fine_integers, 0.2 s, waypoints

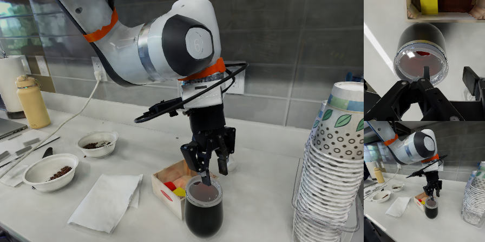R 421 -165 137, -8 -19 -98, 94 -33 -1, 46. Camera 68 -319 441, 76 51 -41, 54 -84 -4
42073,-16510,13716,24575,17510,-2662,4597

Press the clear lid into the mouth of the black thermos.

42454,-16699,13610,24471,17249,-2793,5692
